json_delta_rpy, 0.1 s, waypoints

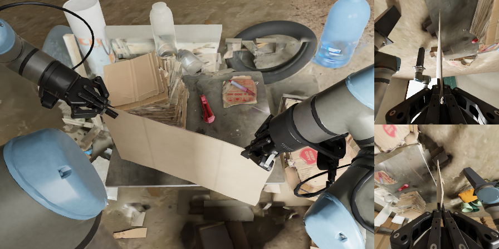R 361 -45 315, 17 52 -84, -97 26 -4, 4. L 457 282 339, -17 -77 -62, 97 -23 3, 4. Camera 0 6 864, 62 13 -77, 8 -99 -10

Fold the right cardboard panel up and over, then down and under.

{"right": {"position": {"x": -12.0, "y": 6.7, "z": 0.9}, "rotation": {"roll": -1.9, "pitch": -2.2, "yaw": 14.6}, "grip": 0.00}, "left": {"position": {"x": 17.1, "y": -8.9, "z": -0.7}, "rotation": {"roll": 0.2, "pitch": -1.4, "yaw": -13.4}, "grip": 0.00}}
